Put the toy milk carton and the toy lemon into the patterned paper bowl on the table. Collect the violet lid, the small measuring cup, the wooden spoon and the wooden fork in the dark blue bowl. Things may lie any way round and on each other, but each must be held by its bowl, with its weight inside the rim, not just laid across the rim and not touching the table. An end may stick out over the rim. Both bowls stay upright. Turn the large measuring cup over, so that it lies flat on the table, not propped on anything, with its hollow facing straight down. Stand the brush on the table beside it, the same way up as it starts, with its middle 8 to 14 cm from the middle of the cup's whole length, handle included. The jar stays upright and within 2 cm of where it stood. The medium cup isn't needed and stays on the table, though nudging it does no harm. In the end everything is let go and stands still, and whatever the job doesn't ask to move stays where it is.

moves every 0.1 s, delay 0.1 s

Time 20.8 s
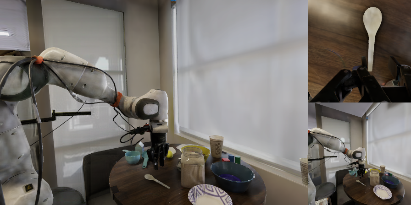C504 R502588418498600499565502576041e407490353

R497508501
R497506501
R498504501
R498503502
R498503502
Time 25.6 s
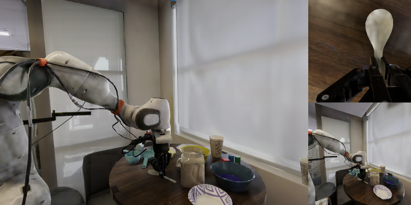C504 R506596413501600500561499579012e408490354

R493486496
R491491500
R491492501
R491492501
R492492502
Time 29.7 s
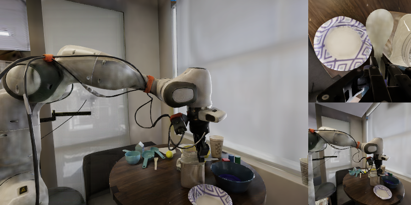C504 R546570395508598516497484599011e423494362

R554499509500474491490
R555501511500474490490
R555503513501475489490
R556505515501475488490
R556508516501476487490
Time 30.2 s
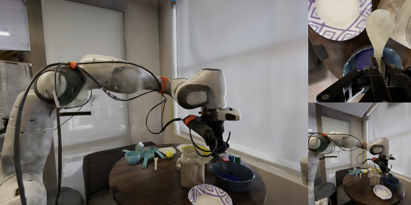C504 R560570399512597521470483594011e433498369

R555510517500476486490
R554513517500476485490
R552515518500476484490
R550520517500477484490
R548523516500479485490
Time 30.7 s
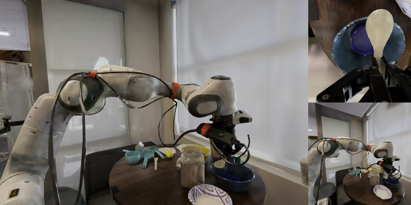C504 R578575407522593528441489580011e444506375

R542528513500482486490
R537529511500485488490
R529523507500489491490
R522520504500491493490
R518517502500493494490
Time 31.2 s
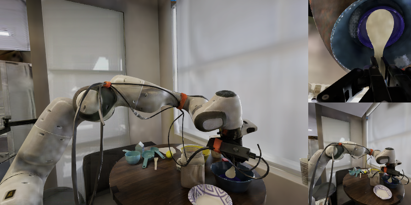C504 R586586412527591532429496571011e450511377

R515515501500494494490
R514513501501495495490
R512510500501496496490
R510509499501497496490
R509508499500497496490
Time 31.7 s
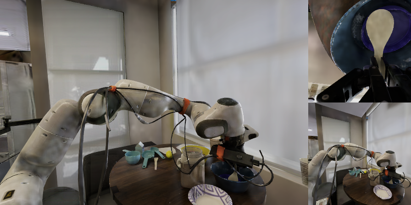C504 R589592413528590533427498568011e453514378

R508508499500497497490
R507509499501497497490
R507510499501497497490
R507507498501497497490
R506504498500497497490
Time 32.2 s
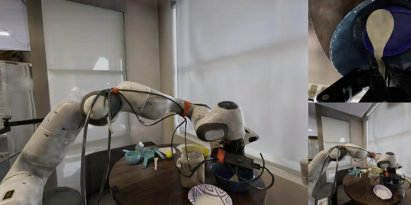C504 R590595413528590533426498568011e454515378

R506502498500497497490
R505501498500497497490
R505501498500497497490
R505501498500497497490
R504502498501498498516
R503502498501499499516
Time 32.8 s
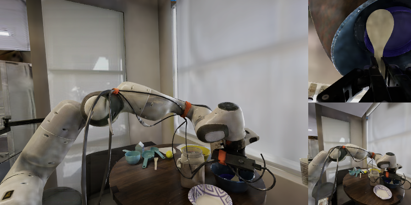C504 R591595413529590534425500566011e454516378

R502502498500499499516
R501501499500500499507
hold
R499499502
R498499502
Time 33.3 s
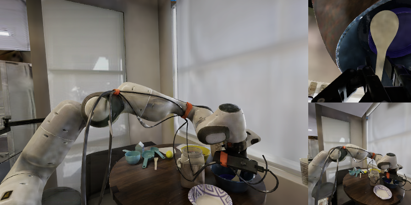C504 R591596412530589534425500566027e455516377

R498499501
R498499500
R498499500
R498499500
R498498500
R498498500
R499498499
R499498499
R499498498
R499498498
R499499498
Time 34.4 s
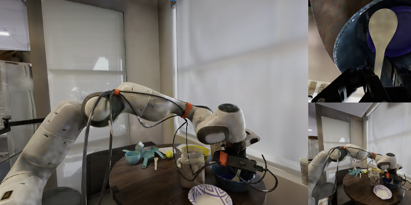C504 R591595413530589534425501566027e455516378

hold
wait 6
R497492497
R494483494
R488477498500500501500
R482475503499499502500
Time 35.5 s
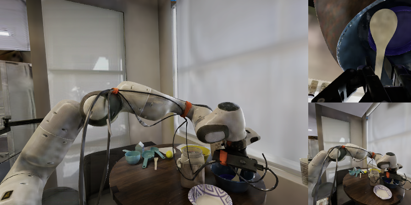C504 R591592412531589534425501566027e453514377

R474475512496497505500
R469477519493495507500
R466480524490492510500
R466482526488490512500
R469483525486488512513
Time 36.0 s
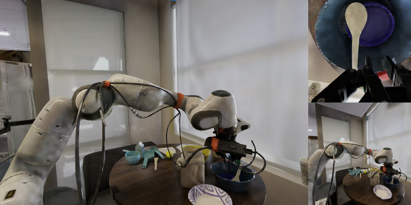C504 R579583420521593531420498560027e448510378

R473484524486487512514
R474486523486487511511
R477489523486487510500
R478493524486487508500
R478496525487486507500
